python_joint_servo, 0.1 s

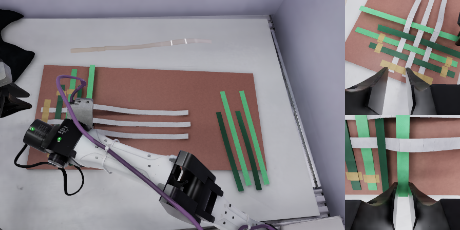R joints 65 141 127 -64 23 64, 250 143 44, 43 0 -90, -3 -100 -1, 15. L joints 16 106 77 -58 62 86, 367 279 127, 28 -84 -47, -95 -32 1, 31. Camera 18 -1 847, 39 -12 -91, -4 -99 11
right.servo_j([1.133, 2.469, 2.211, -1.115, 0.406, 1.121])
right.gripper.move(0.015)
left.servo_j([0.283, 1.853, 1.345, -1.016, 1.083, 1.503])
left.gripper.move(0.031)

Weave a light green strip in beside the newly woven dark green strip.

right.servo_j([1.138, 2.497, 2.213, -1.117, 0.410, 1.124])
right.gripper.move(0.008)
left.gripper.move(0.032)
